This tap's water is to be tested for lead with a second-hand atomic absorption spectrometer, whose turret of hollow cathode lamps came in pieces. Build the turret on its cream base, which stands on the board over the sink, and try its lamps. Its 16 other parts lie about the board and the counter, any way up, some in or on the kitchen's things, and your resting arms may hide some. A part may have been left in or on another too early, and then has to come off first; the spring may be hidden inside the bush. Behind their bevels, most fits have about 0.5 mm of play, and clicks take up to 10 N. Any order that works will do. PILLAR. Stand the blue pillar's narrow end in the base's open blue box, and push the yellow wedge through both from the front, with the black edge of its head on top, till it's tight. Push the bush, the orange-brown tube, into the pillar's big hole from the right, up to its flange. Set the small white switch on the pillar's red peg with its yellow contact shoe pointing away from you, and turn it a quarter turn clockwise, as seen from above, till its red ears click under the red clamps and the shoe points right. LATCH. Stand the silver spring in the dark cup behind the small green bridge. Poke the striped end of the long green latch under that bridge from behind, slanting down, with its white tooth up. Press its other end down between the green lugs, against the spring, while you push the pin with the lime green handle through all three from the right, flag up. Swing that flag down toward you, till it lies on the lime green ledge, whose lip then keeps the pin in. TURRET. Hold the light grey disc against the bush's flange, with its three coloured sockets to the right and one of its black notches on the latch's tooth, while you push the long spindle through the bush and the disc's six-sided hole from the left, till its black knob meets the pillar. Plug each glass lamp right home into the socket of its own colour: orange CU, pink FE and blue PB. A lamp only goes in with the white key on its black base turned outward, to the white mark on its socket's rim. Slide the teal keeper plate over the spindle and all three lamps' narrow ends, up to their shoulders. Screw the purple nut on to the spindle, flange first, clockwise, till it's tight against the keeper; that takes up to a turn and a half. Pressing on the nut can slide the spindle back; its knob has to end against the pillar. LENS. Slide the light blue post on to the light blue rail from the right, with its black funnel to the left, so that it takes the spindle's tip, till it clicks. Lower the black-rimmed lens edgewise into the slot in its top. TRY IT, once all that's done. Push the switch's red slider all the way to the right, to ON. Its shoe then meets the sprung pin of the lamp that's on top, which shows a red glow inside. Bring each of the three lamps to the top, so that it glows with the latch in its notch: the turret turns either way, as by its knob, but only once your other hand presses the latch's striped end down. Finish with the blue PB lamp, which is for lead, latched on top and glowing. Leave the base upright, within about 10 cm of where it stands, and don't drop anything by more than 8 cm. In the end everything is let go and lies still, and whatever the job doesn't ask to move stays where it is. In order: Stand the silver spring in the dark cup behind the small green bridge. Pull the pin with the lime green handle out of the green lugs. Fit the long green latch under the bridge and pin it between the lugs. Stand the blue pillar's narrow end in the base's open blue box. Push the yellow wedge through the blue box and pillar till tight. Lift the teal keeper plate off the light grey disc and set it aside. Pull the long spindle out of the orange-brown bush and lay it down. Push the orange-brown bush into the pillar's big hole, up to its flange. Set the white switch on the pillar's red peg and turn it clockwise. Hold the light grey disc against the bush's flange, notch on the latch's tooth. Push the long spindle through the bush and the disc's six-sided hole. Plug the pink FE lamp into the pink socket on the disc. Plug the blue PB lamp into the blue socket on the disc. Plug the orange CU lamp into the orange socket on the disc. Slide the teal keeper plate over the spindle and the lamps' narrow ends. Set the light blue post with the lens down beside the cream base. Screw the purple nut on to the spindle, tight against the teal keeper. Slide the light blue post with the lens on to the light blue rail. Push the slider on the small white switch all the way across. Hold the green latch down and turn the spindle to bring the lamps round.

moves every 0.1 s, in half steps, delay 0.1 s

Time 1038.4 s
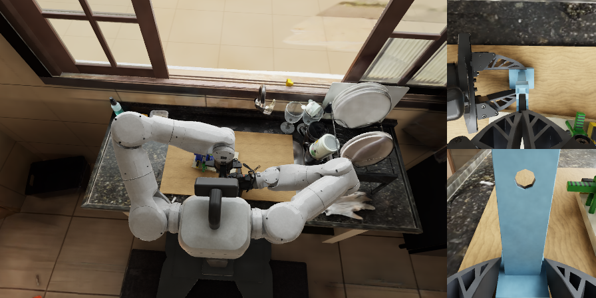C562 R499796358409541503504501600036e604708336 L501761359499600498400499505005e429662354

L506472526
L508472526
L506474524
R504492500 L508482527504502498496
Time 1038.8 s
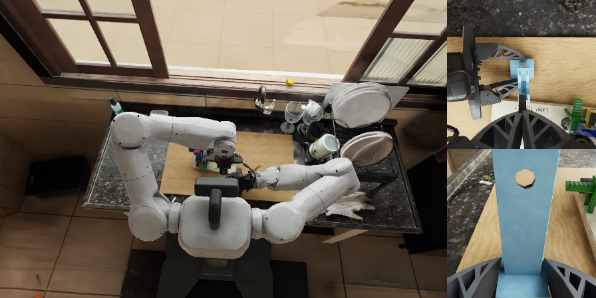C562 R499796359409542503504501600036e605708335 L501756362499600498400499506005e429661353

R506484502 L510488531502504500496
R506476498 L511492535
R504472496 L510496533502502500496
R502476496 L508498527
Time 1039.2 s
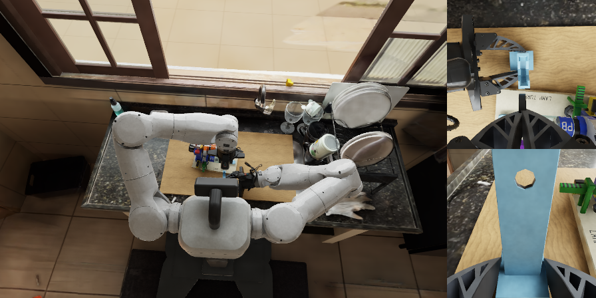C562 R501794360410543504505501600036e606706333 L503754367499600498400499508005e431661354

R506484506 L506498526502502500496e512492497
R513488511500500502490 L506496526e514490495
R517490519 L506494528504502500496
R517490519500502502490 L508494526
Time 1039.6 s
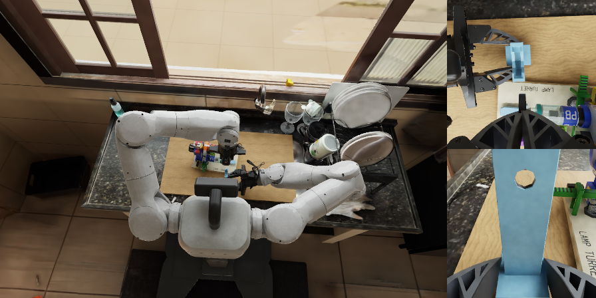C562 R504792361410542504505501600036e607704331 L505754371499600498400499510005e433661354

R516492521500504500490 L508496526
R515492519 L506496526502502500496
R513492513502502502490 L504498522
R513492515 L504498522502502502496
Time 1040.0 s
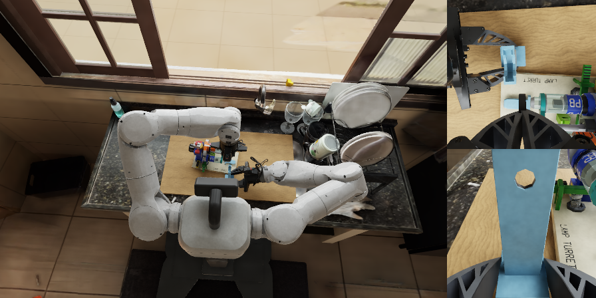C562 R508791366410543507508501600036e608704329 L506753375500600499401500512005e434661355

R515494517500502502490 L506498522e516494497
R518494521 L506496524e516492497
R516494521500502502490 L506494526502502500496
R516494521502504502490 L506494526
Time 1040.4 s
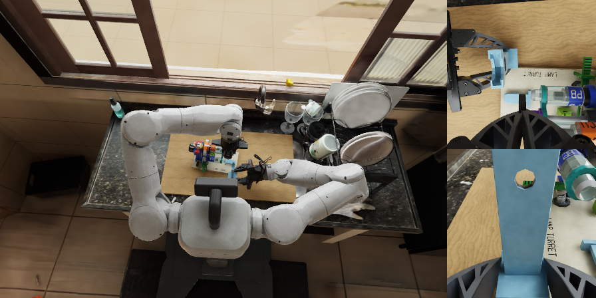C562 R512791369410543509510501599036e609704328 L507753378499600498401499513005e437662355

R516492521 L506496524
R516492521500502502490 L506496524502502500496
R507492514 L503498518
R507494512 L503498518e512492495
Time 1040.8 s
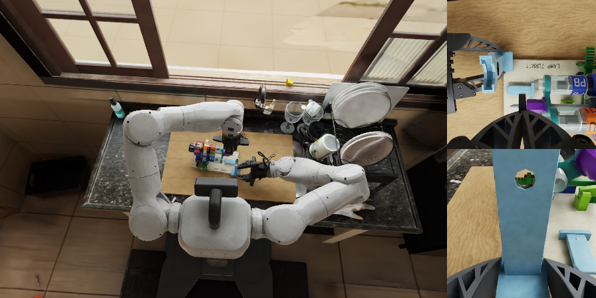C562 R516791374410543511513501599036e609703327 L508753382500600498401500515005e438662356

R511494515502500502490 L503496520502502502496e516492495
R513494519 L506492524
R511494515500502502490 L504494522
R509492515 L503496518502502500496
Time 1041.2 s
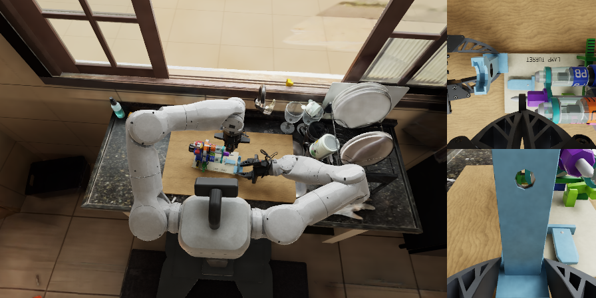C562 R519791377411543513514501599036e609703327 L509752385499600498401499516005e441662356

R507492514502500502490 L503498516
R507492514502500502490 L503498518
R505494512 L501498516
R505494510502500500490 L501498516e512492493
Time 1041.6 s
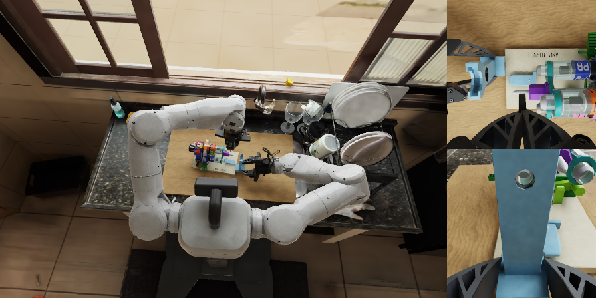C562 R522791380411543514516501599036e609703327 L510752387499600498401500517005e442663356

R503494508 L501496514e512490493
R502494506500500502490 L501494514504502500496
R498496506 L501494510
R494498506 L501496508
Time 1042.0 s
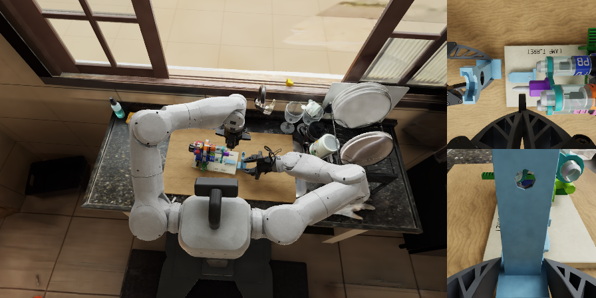C562 R523791382411543516518501598036e609703327 L510753388499600498402500518005e443662356

R492500505 L501496508
R494500502 L501496508
R494498502 L500496506
R494498502 L500498504
